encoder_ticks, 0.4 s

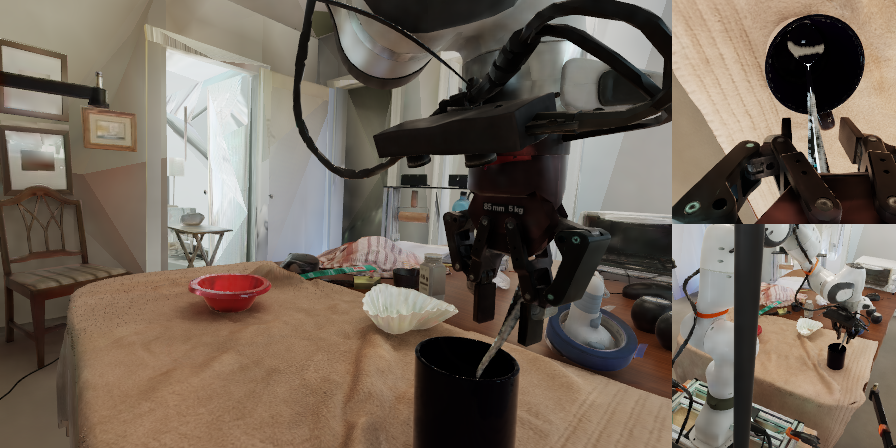R joints -6 14 -23 -128 13 145 -22, 500 -264 130, 9 0 -100, 28 96 3, 44. Camera 181 -386 239, 67 74 -9, 74 -67 4
1982,2204,1788,593,2192,3694,1797,44

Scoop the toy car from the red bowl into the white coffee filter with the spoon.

1984,2230,1792,606,2202,3703,1809,44
